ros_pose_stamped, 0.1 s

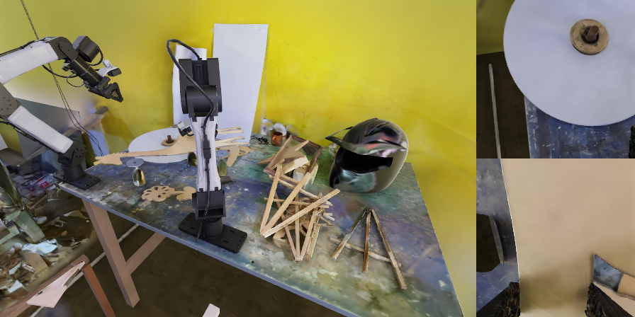R 260 -136 141, 1 -1 -100, 67 74 0, 41. L 241 297 270, 57 -9 -82, -16 -99 0, 92. Camera -400 -589 535, 78 38 -50, 44 -90 0
right_pose: {position: {x: 0.2604, y: -0.1364, z: 0.1410}, orientation: {x: 0.360, y: 0.933, z: -0.004, w: 0.006}}
right_gripper: {position: 0.0409}
left_pose: {position: {x: 0.2406, y: 0.2968, z: 0.2696}, orientation: {x: 0.950, y: -0.074, z: 0.301, w: 0.026}}
left_gripper: {position: 0.0924}

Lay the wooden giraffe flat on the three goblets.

right_pose: {position: {x: 0.2624, y: -0.1357, z: 0.1354}, orientation: {x: 0.361, y: 0.933, z: 0.002, w: 0.005}}
right_gripper: {position: 0.0000}
left_pose: {position: {x: 0.2406, y: 0.2968, z: 0.2697}, orientation: {x: 0.950, y: -0.075, z: 0.302, w: 0.026}}
left_gripper: {position: 0.0926}
